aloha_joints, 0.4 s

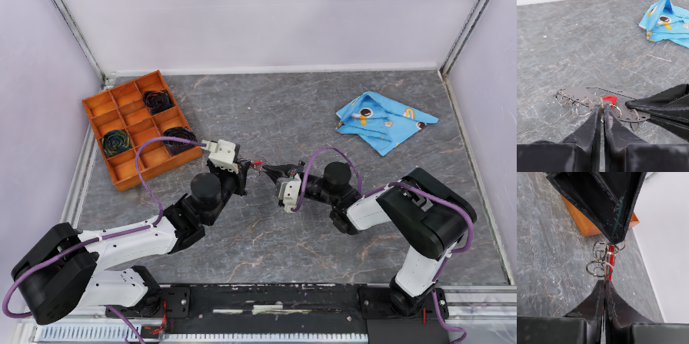R joints 37 101 29 71 -33 -47, 297 16 139, 33 95 -1, 66 -22 72, 2. L joints -48 71 26 36 -23 -10, 298 67 171, 90 -41 -15, -40 -91 13, 2. Camera -164 2 955, 49 4 -87, 1 -100 -4
[-0.839, 1.242, 0.459, 0.634, -0.402, -0.182, 0.02, 0.651, 1.758, 0.500, 1.234, -0.580, -0.820, 0.02]

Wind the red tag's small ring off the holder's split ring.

[-0.864, 1.275, 0.432, 0.712, -0.473, -0.136, 0.00, 0.654, 1.755, 0.501, 1.226, -0.585, -0.787, 0.00]
